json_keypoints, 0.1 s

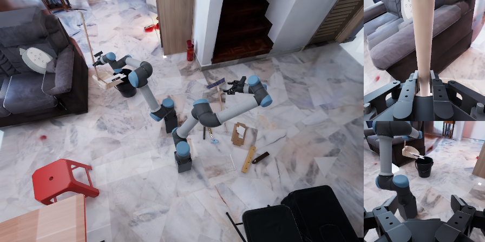R 450 32 840, -60 67 -43, 74 67 0, 85. L -609 822 670, -72 44 -53, 63 74 -25, 17. Camera -175 -786 1945, 15 48 -86, 96 -29 0
{"right": {"points": [522.0, -48.8, 891.6, 410.6, -3.5, 839.7, 488.5, 66.7, 839.7]}, "left": {"points": [-521.8, 769.4, 733.9, -597.1, 835.4, 665.3, -620.0, 808.4, 674.2]}}

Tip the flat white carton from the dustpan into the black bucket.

{"right": {"points": [522.0, -48.7, 891.8, 410.8, -3.4, 839.7, 488.5, 66.6, 839.8]}, "left": {"points": [-498.4, 785.0, 727.0, -582.4, 842.1, 662.3, -594.7, 827.5, 668.5]}}
